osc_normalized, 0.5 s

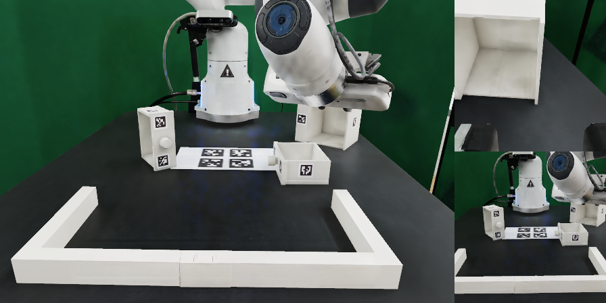R 327 193 119, -71 50 -49, 56 83 3, 35. Camera 949 -24 244, -94 2 -33, 2 100 1

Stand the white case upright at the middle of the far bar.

[-0.064, 0.038, -0.027, -0.009, 0.029, -0.040, 0.15]
